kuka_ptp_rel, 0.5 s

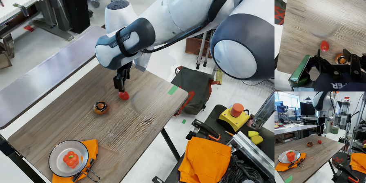R joints 4 43 -12 -95 12 136 -37, 670 -78 109, -2 1 -100, -40 92 1, 69. Camera 233 384 830, 40 -50 -77, -78 -63 0

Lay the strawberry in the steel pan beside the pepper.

PTP_REL {A1 -0.06, A2 0.72, A3 -0.11, A4 0.35, A5 0.11, A6 0.27, A7 0.27}
GRIP(68.4)
